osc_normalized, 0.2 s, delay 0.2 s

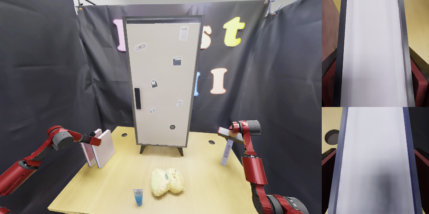R 705 -503 224, 54 -43 -73, -61 -79 1, 50. L 673 440 216, 61 -16 -78, -26 -97 0, 30. Base. Camera 82 2 755, 91 0 -41, 0 -100 1

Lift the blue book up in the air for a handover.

[0.000, 0.000, 0.000, 0.000, 0.000, 0.000, 1.00, 0.005, -0.004, 0.006, 0.002, -0.007, -0.007, -0.12, 0.000, 0.000, 0.000]
